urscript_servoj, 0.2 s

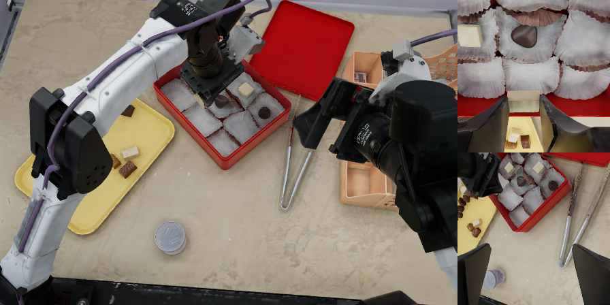R joints 18 57 60 -35 -5 28, 282 -177 263, 76 34 -56, 8 -90 -43, 87. L joints -34 140 137 -71 1 11, 420 30 97, 20 -16 -97, -71 -71 -3, 33. Camera -3 -43 808, 38 2 -92, 7 -100 1
servoj([0.3156, 1.0002, 1.0443, -0.6161, -0.0851, 0.4933]) # right
rq_move(0) # right
servoj([-0.5988, 2.4391, 2.3830, -1.2384, 0.0151, 0.1991]) # left
rq_move(156) # left

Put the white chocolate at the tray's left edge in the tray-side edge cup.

servoj([-0.5954, 2.4269, 2.3634, -1.2204, 0.0129, 0.1964]) # left
rq_move(248) # left
